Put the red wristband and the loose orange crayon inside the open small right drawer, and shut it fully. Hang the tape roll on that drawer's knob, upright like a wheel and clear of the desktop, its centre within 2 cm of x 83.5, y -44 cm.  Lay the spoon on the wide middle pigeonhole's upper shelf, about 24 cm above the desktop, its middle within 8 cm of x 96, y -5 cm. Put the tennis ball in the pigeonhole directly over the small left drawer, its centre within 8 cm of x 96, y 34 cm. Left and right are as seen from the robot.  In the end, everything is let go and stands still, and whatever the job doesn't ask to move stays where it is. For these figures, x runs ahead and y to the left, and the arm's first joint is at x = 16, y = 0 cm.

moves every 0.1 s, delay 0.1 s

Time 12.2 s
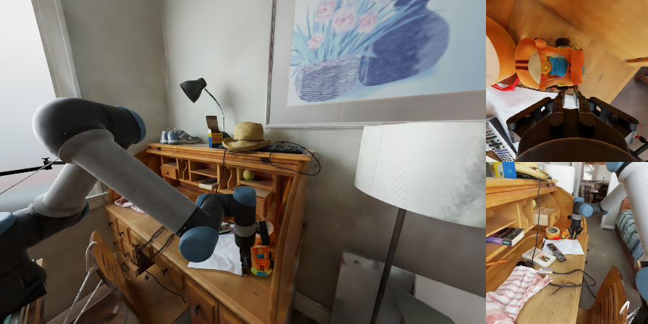C512 R503624354501600501500501400019

R498501490
R498501490
R497501490
R497502490
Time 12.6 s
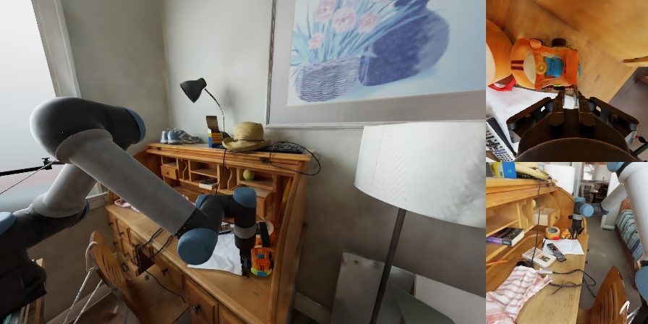C512 R503624353501600501500501400019

R497501490
R497501490
R497501490
R497501490
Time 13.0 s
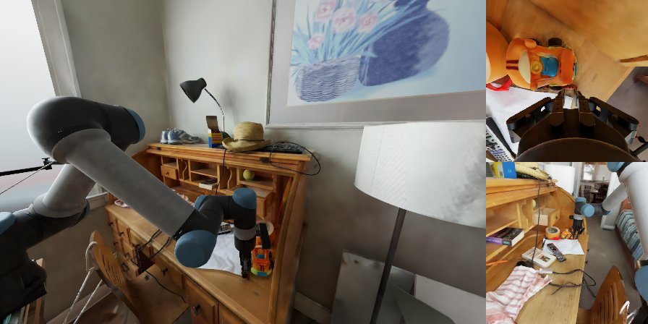C512 R503624351501600501500501400019

R498501491
R498501491
R498501492
R498501494
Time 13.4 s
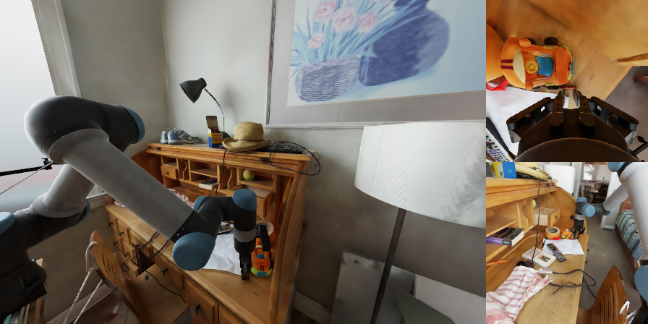C512 R503625349500600501500501400020

R499500496
R499500497
R500499498
hold
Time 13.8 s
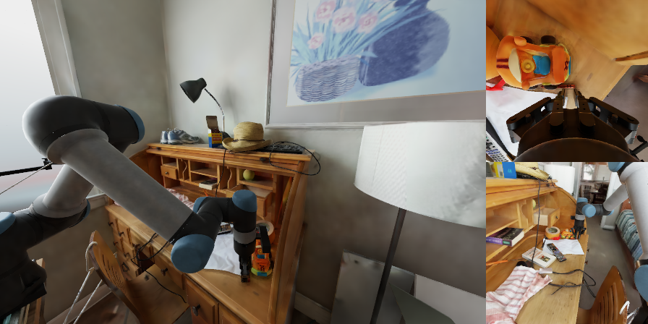C512 R502625348500600501500501400019

hold
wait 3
R499488500500493500500
R498476499500486500500
R500475498501470499500
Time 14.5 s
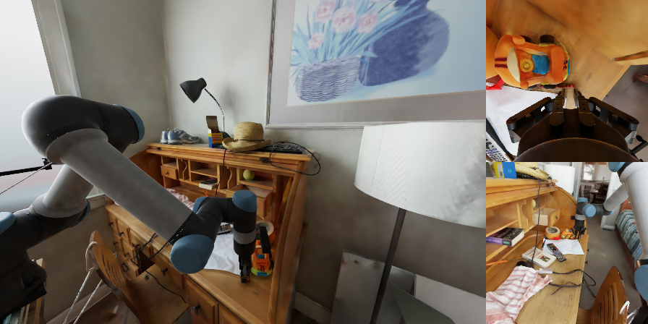C512 R502624347500600501502501400019

R502477496501456498500
R505481495502445498500
R507485494502437497500
R508488494502433497500
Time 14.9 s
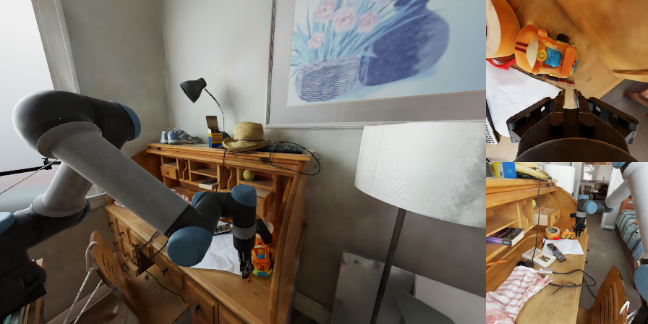C512 R502619347500600501533501406019

R509488494503432497500
R509489494503431497500
R509489494503431497500
R509489494502431497500
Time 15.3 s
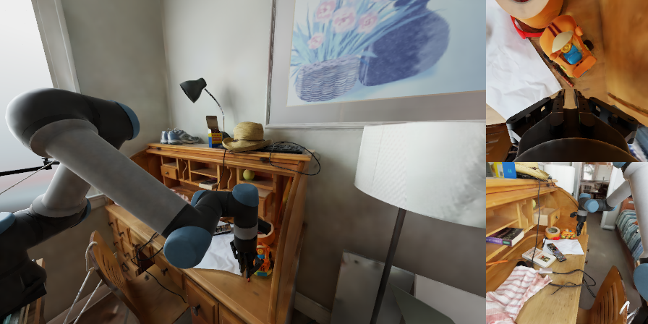C512 R504617345500600504578502438019

R509489494502431497500
R508491495502447497500
R506493497501464498500
R505495498501479499500
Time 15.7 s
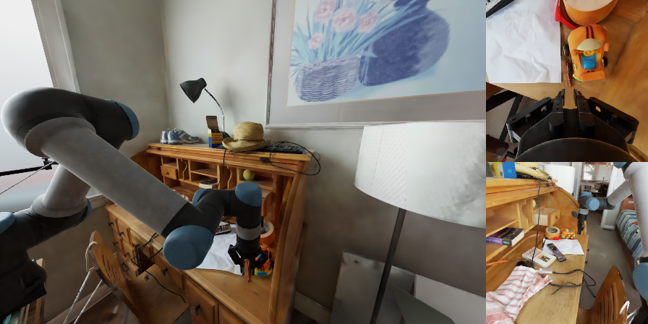C512 R505615344500600506599501487019

R503497499501490499500
R503498500501495499500
R502499500
R502499501
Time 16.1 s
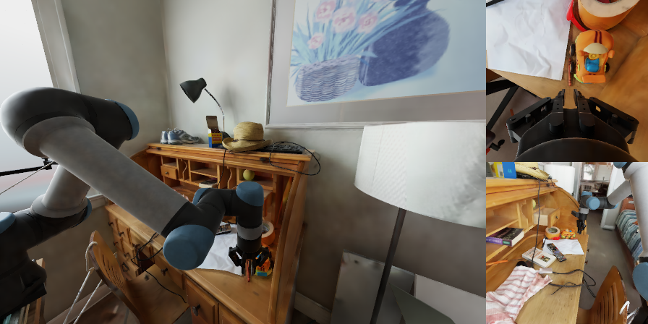C512 R506614343499600506600501500019

hold
hold
hold
hold
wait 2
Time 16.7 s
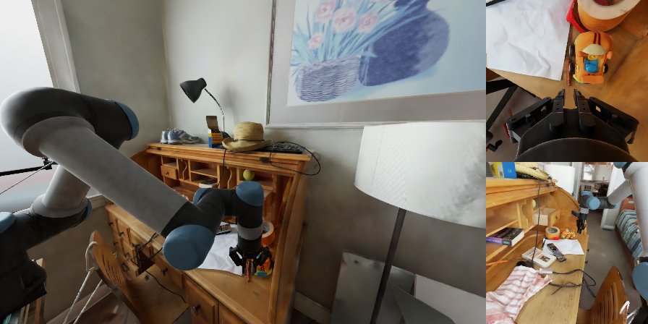C512 R506614343500600507600500501019

R500509502
R500517503499500501500
R500524505
R500529507
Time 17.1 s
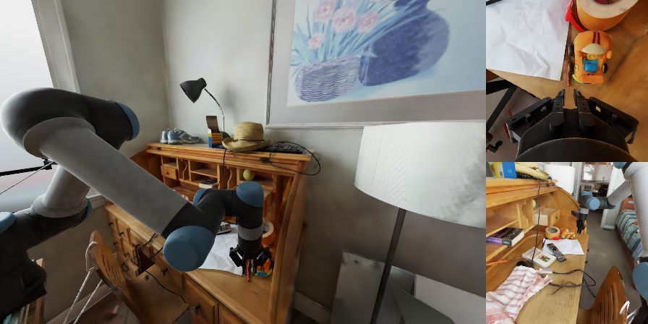C512 R507615343500600507600500500019

R500528507
R499526507
R499524506
R498522506
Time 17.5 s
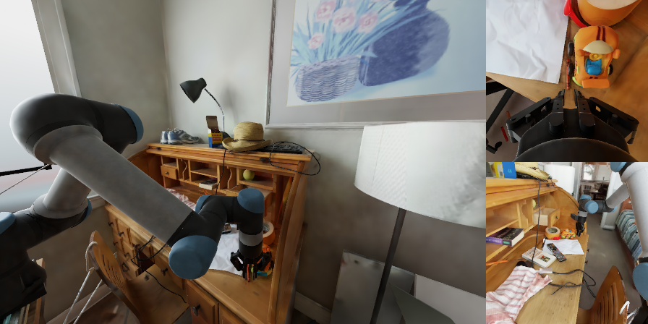C512 R507621344500600506600500500019

R497517505
R497513504
R496510503
R496507503
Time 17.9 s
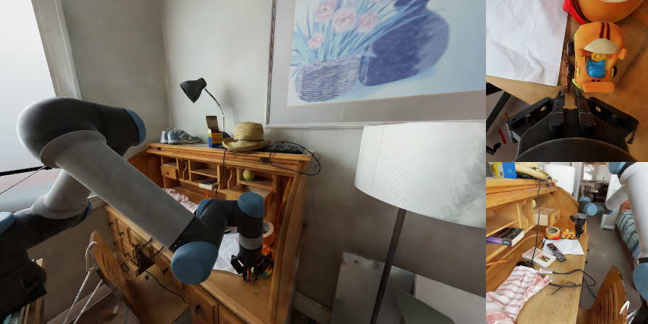C512 R508624345500600506600500500019

R496506503
R496505503
R497505502
R498504502
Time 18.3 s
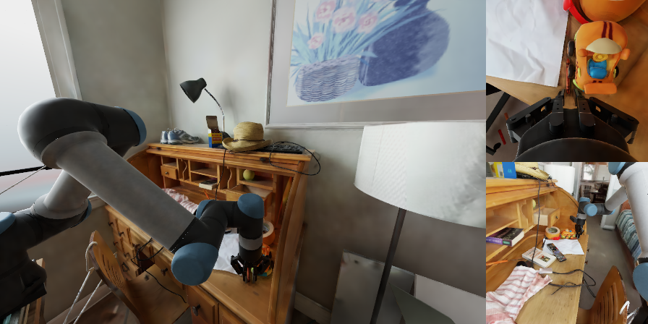C512 R507625345500600506600500500019

R499502501
hold
hold
hold
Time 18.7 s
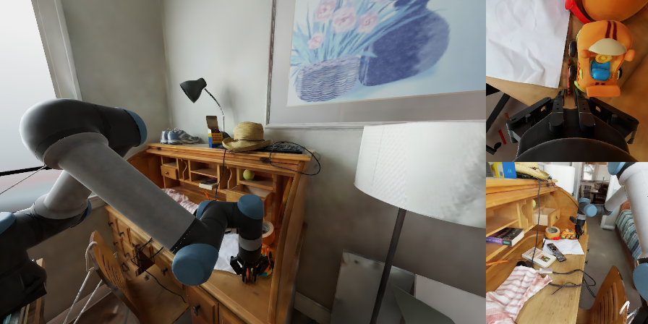C512 R507626346499600506600501501019

hold
R500499499500500500480
R500499499500500500480
R500499499500500500480
hold
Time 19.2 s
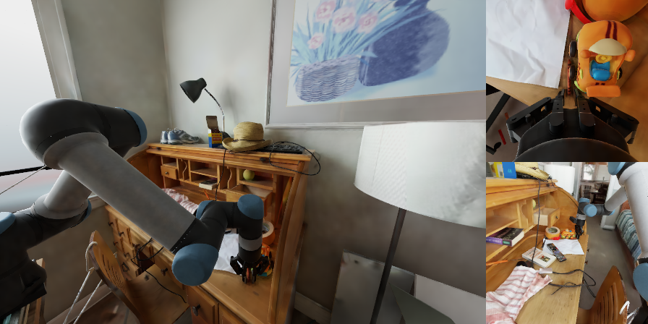C512 R507626346499600506600501501013

R497497499500500500493
R497495499500500500493
R497495499500500500493
R498495499
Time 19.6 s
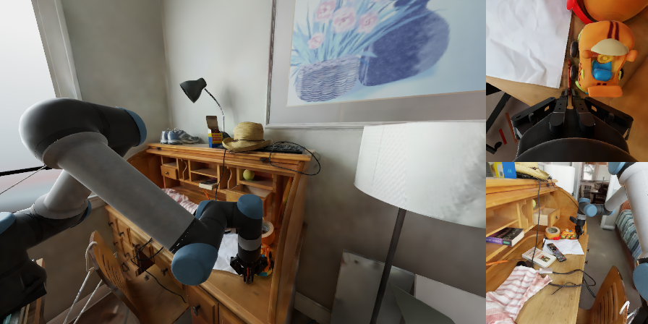C512 R506626346499600506600501501006

R499495499
R500495499
R501495499
R501496499
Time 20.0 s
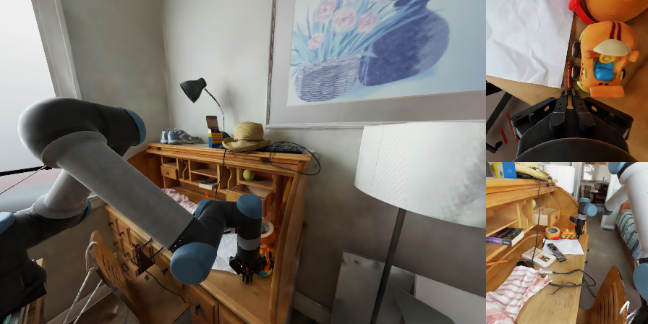C512 R505626346498600506600501501006

R501497499
R501498499
hold
hold
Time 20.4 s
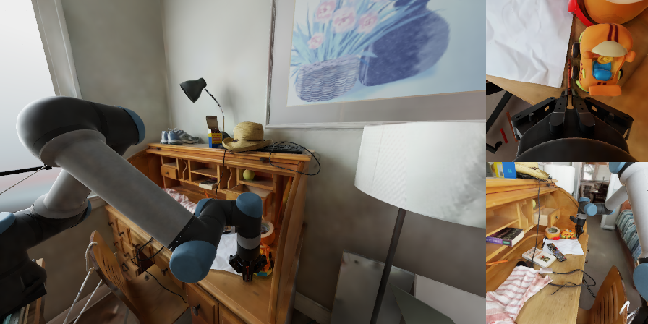C512 R505625346499600506600501501006

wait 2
R497484494
R494468489500499499493
R488450495500486497493
R482437502500472495493
R477430514500457493493
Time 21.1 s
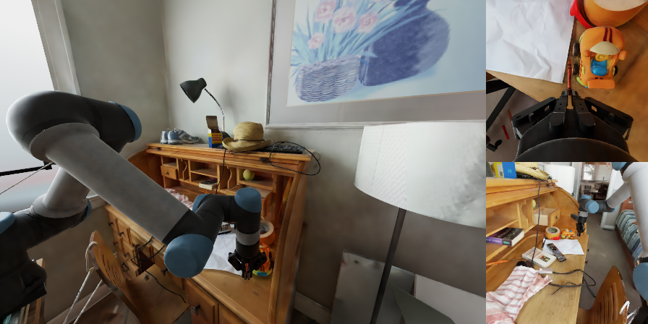C512 R504618344500600506600500504006

R474427523500445491493
R475426532501438487493
R477425537502434484493
R482425542503433481493
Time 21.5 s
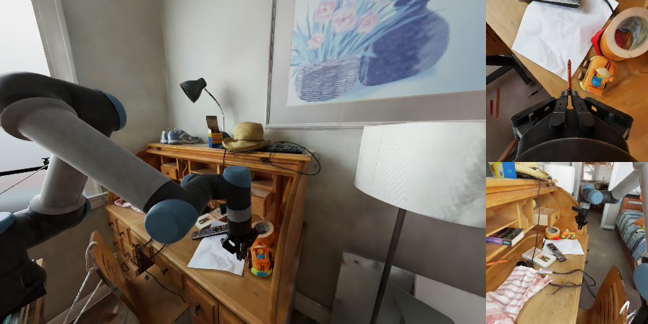C512 R499601348505600507590493543006

R486425544504433478493
R490425546504434475493
R493425547505434473493
R495426549505435471493
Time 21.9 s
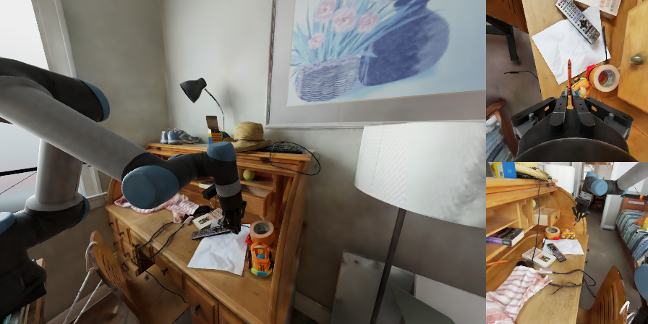C512 R496583357515597516551478583006

R497428550505436469493
R500433554505437466493
R503438557505439463493
R508447562504442459493
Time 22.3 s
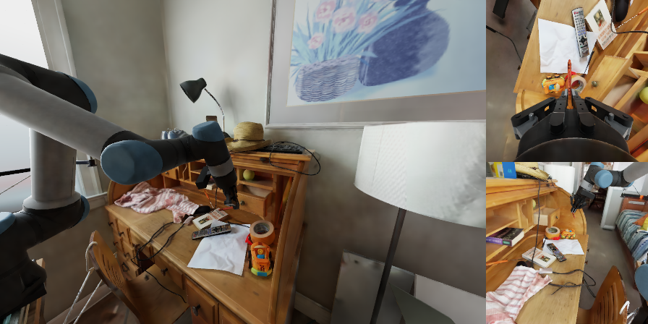C512 R495566369526591532496468595006

R511453565504445455493
R514460569505448452493
R516465572506450450493
R521474574507458454493
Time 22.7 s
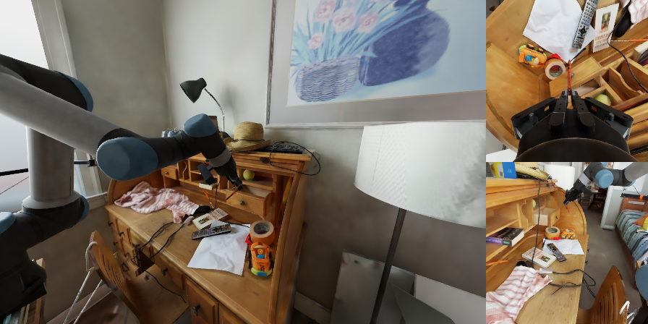C512 R498553383537577551444475579006

R524483575508465459493
R527494571509476469493
R529502567509485478493
R526516556503491490493
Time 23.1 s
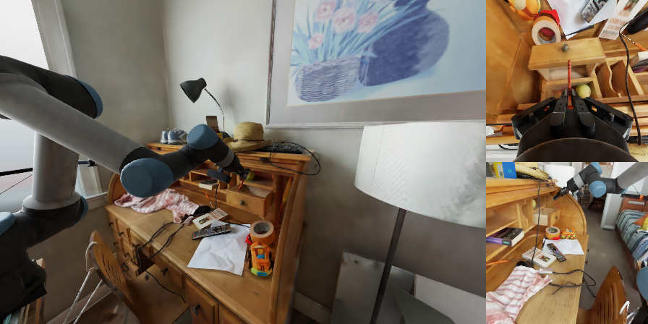C512 R503548400543559568418495557006

R523529547497495498493
R518540536489497505493
R514548528484498510493
R509551520481499512493
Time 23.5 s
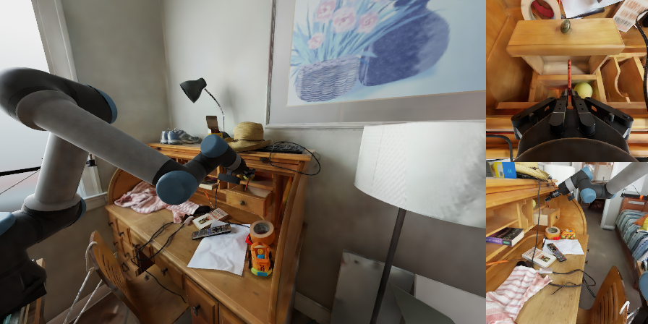C512 R509553411543557570415500552006

R506552515479499513493
R503552511479499514493
R502551509479499514493
R500539507484499510493
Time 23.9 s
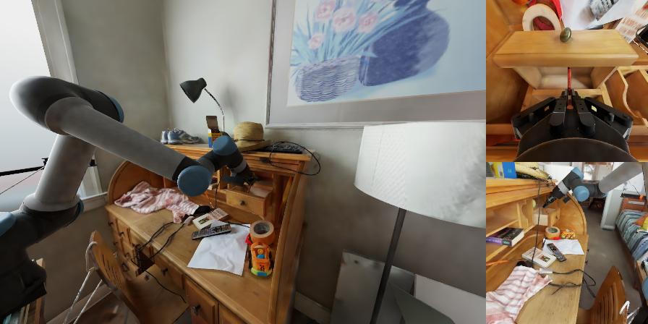C512 R511563414537570561415500552006

R500528505489499507493
R499517504493499504493
R499510504496499502493
R499507504
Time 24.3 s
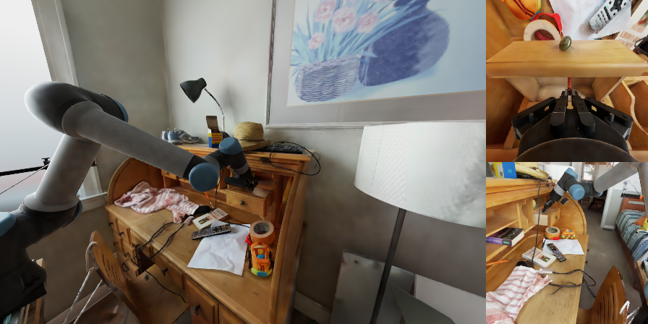C512 R511571415531580551414500552006

R499505504
R500504504
R500503503
R500501502
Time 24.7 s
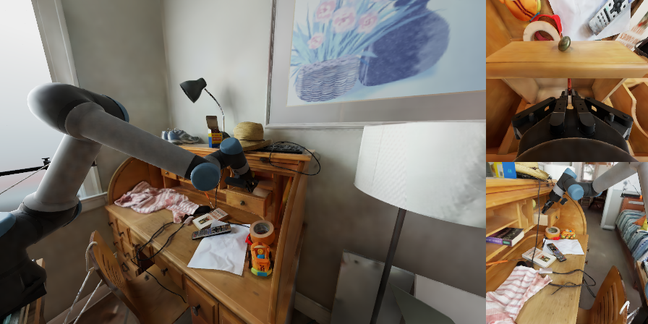C512 R511573416530581550414500551006

hold
hold
hold
hold
R500499499501501500514
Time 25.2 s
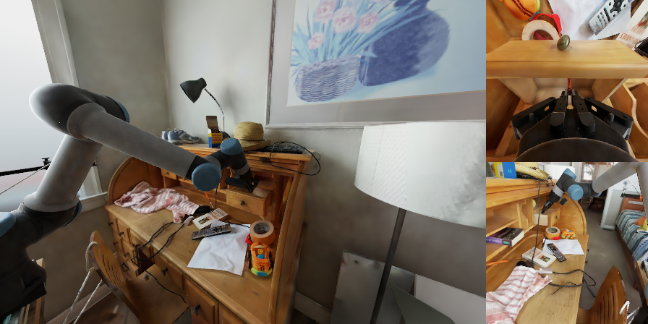C512 R511573416530581550414500551006

R500499499501501500511
R500499499501501500511
R500500499500500500511
hold
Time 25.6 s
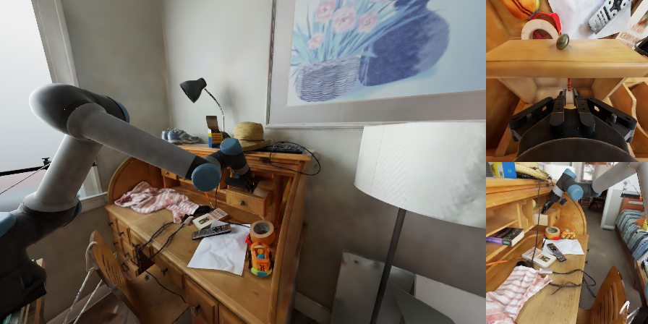C512 R511573416530581550414500551016

R500500498
R500500498
hold
hold
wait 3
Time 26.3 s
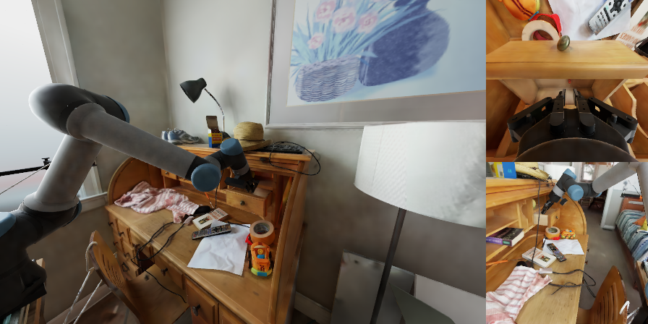C512 R511573416530581550414500551017

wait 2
R495485491505501497500
R489471481510501494500
R479465462510501495500
R470464447508501496500
R464475434504501495500
R459486427501500493500
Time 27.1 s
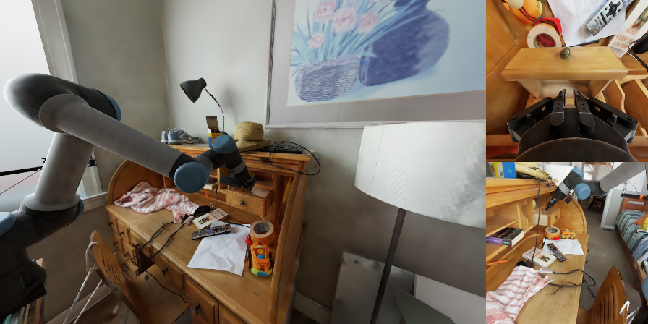C512 R507566408533576555415499552017

R460508427499500489500
R462527429497500486500
R476549445497500487500
R489565461497500488500
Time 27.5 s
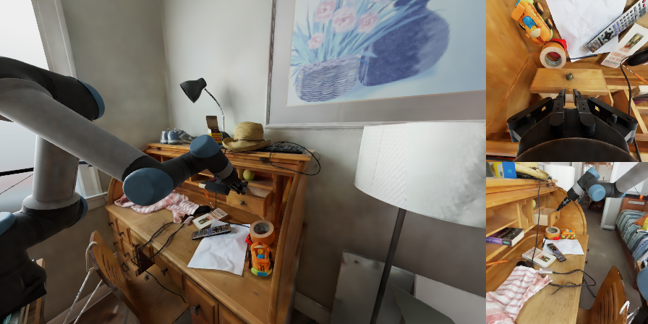C512 R498566390539574555415506552017

R504576479498500492500
R515584493499500495500
R523587506
R528588516
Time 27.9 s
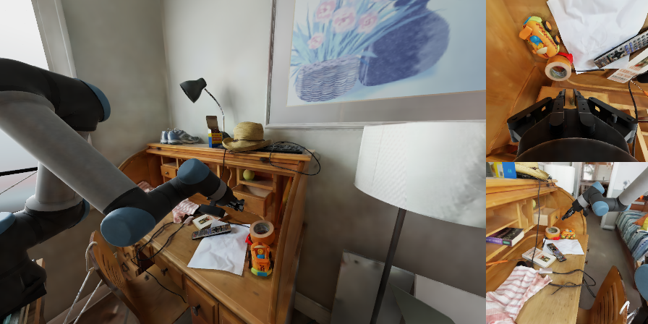C512 R498582383545571554416514552017

R532582531
R535576543
R527556538
R519538530
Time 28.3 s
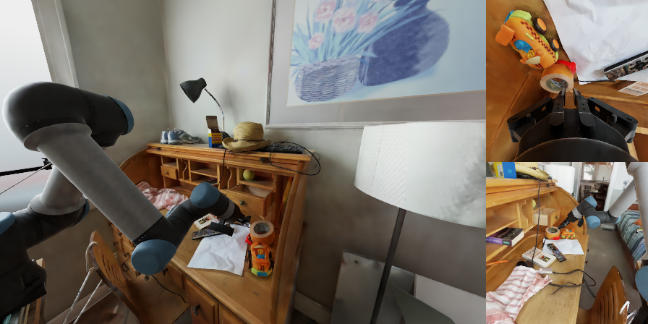C512 R505601389546571554416515552017

R511523519
R505513512
R502508507
R501505505
